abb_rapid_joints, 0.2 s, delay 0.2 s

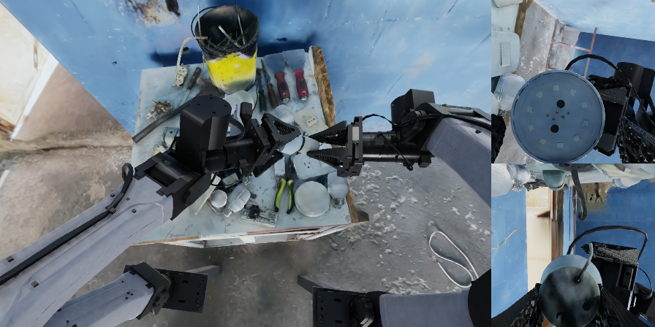R joints -4 100 68 -58 -74 91, 317 -89 187, 8 96 -28, -100 9 2, 35. L joints -27 78 46 3 33 -77, 309 -30 203, 41 -82 -40, 24 -33 91, 77. Camera 96 9 613, 37 8 -92, 10 -99 -5
T_ROB_R: MoveAbsJ [-4.2,99.9,67.6,-57.8,-74.0,90.8], vmax, fine, tool0;
T_ROB_R: g_MoveTo 34.9;
T_ROB_L: MoveAbsJ [-26.5,77.7,45.8,3.4,32.6,-77.0], vmax, fine, tool0;
T_ROB_L: g_MoveTo 77.0;

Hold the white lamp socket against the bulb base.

T_ROB_R: g_MoveTo 0.0;
T_ROB_L: MoveAbsJ [-21.3,88.0,57.5,-12.5,53.3,-82.2], vmax, fine, tool0;
T_ROB_L: g_MoveTo 77.7;
